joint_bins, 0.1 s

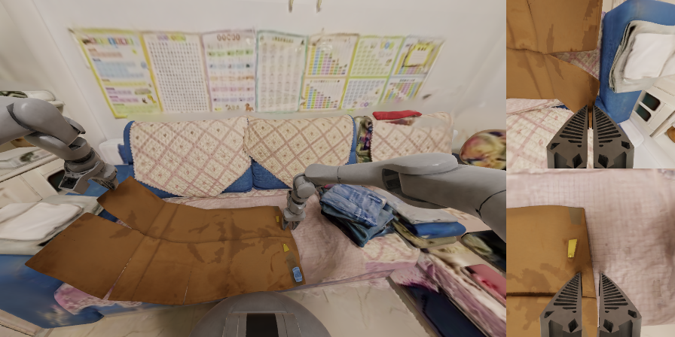R joints 33 -35 -114 -73 142 -39 -42, 562 -172 26, 15 2 -99, 5 -100 -1, 42. L joints -19 85 53 -89 99 -79 -15, 553 650 315, 43 34 -83, -10 94 34, 8. Base. Camera 40 24 704, 87 0 -50, 0 -100 0

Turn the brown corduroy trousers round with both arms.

128 128 128 128 128 129 129 0 128 128 128 128 128 128 128 0 128 128 128
